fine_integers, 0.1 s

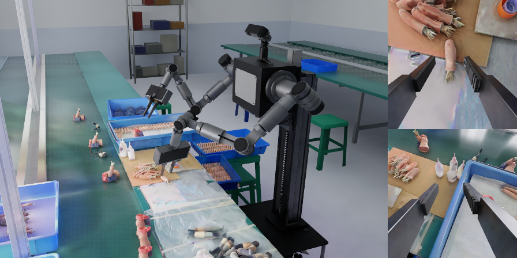R 499 -382 211, 58 24 -78, 40 -92 2, 37. L 511 42 57, 9 -42 -90, -98 -22 0, 42. Camera 943 1614 869, -32 -88 -34, -94 34 0
49864,-38184,21149,-27956,-5873,-9939,3701,51062,4167,5728,22055,-17622,4931,4153

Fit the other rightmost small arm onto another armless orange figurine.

49883,-38439,21056,-27890,-5933,-9955,3537,51191,3659,4590,21907,-17605,4844,4066
